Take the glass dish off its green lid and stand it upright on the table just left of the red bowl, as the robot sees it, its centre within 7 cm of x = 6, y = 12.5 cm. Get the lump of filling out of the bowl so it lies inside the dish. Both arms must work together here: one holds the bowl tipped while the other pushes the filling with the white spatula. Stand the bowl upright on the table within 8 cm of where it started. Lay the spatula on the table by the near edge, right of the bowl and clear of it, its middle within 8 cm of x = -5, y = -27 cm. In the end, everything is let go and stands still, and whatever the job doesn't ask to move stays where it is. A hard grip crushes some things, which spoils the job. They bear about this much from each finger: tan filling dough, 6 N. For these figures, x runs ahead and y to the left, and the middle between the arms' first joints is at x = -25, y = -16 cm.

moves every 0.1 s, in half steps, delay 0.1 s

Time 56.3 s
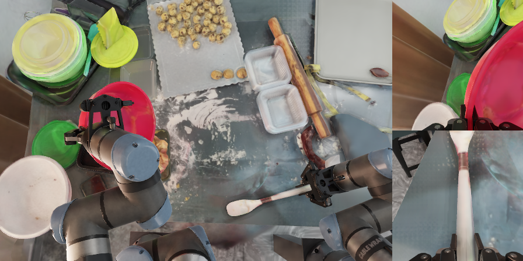C573 R561750267456589488474500596022 L413678305440571537580556522008

L669530603453544426493
L684520586452540422493
L694508567452536420493
L697496549452530420493
L696482535454526422493
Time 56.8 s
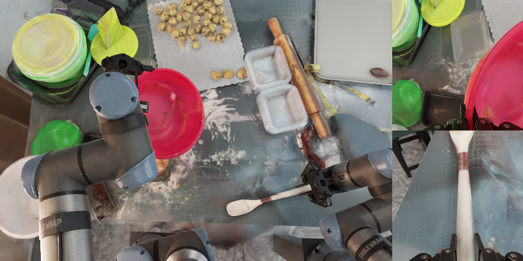C573 R561750267456589488474500596022 L439681319480595525597522492008

L687470522455520426493
L676460513457516433493
L658454508462512439493
L634452504466508447493
L608456502473506458493
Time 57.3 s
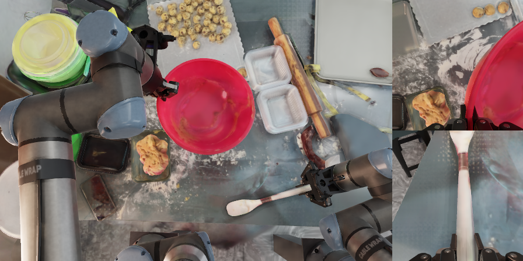C573 R561750267456589488474500596022 L466677322517598503597484482008

L578466500480504468493
L550476500488502479493
L530486500493502487493
L516492499496500494493
L508496501
